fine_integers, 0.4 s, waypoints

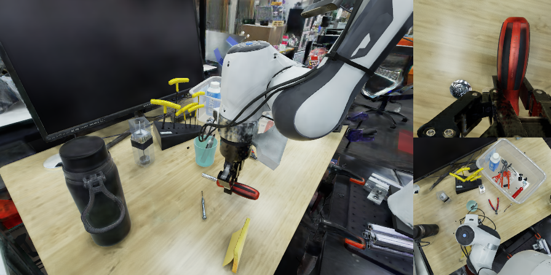R 431 214 38, -2 -2 -100, -9 100 -2, 27. Camera 293 569 434, 44 -71 -55, -83 -55 5
43141,21352,3754,1417,-31183,294,2660

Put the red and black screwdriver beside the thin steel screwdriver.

43730,21835,2070,926,-31420,51,0
